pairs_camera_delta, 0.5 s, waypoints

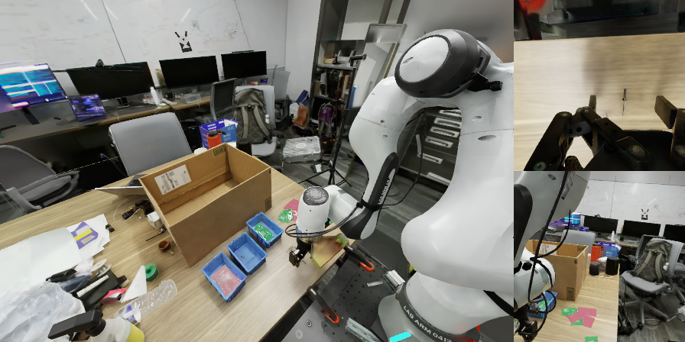R 184 344 733, 6 81 58, -82 37 -43, 70. Camera 738, -5 -81 -59

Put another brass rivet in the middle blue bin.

position x=+0 y=+3 z=+3 rotation rx=+0.0 ry=-0.1 rz=+0.2 grip=+1
